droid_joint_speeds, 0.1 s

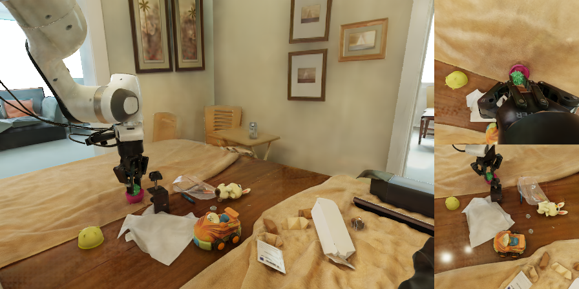R joints 17 29 15 -111 -11 137 103, 524 322 58, -2 -1 -100, 90 44 -2, 31. Camera 203 -447 417, 63 73 -27, 75 -66 -1

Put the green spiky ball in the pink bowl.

[0.00, 0.00, 0.00, 0.01, 0.01, -0.02, -0.01, 0.46]
